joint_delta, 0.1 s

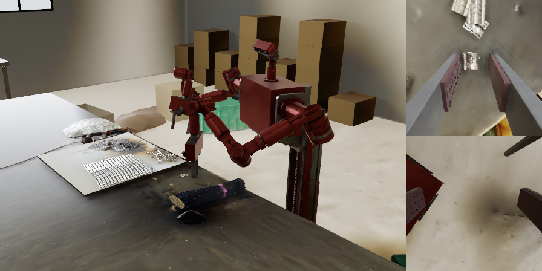R joints 156 -48 -106 -113 79 140 11, 318 -409 10, 21 4 -98, 60 -79 10, 94. L joints -147 -105 149 -81 -47 117 -44, 409 102 -16, 0 -1 -100, -52 -85 1, 27. Camera 941 1678 768, -32 -88 -34, -94 34 0

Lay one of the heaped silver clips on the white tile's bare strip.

L498499499500498503499497
